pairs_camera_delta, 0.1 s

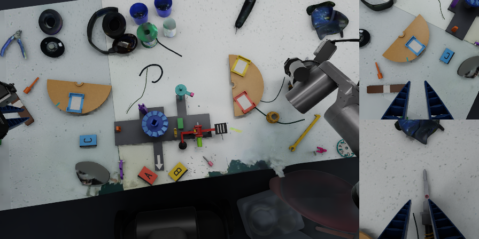R 402 -166 843, 29 -34 89, 84 53 -7, 31. L -438 -12 693, 33 -9 94, 59 79 -13, 25. Camera 859, 0 -17 -99

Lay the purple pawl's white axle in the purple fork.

R: position x=+14 y=+9 z=+3 rotation rx=-0.3 ry=+1.4 rz=-0.5 grip=-1 | L: position x=+0 y=+0 z=+0 grip=-1
